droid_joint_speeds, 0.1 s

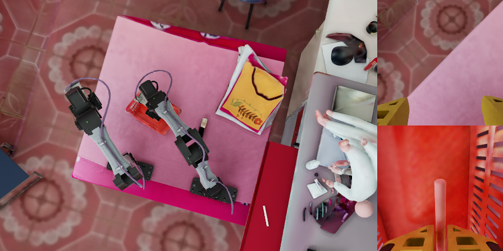R joints 50 120 96 -61 -2 -22, 266 137 59, 3 9 -100, 95 -31 0, 6. L joints 48 69 86 -75 0 0, 179 390 286, 36 40 -85, 75 -66 0, 54. Camera -100 -104 1957, 18 5 -98, 27 -96 0

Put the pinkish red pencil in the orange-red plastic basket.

[0.00, 0.00, -0.10, 0.05, 0.00, 0.00, 0.99, 0.00, 0.00, 0.00, 0.00, 0.00, 0.00, 0.41]
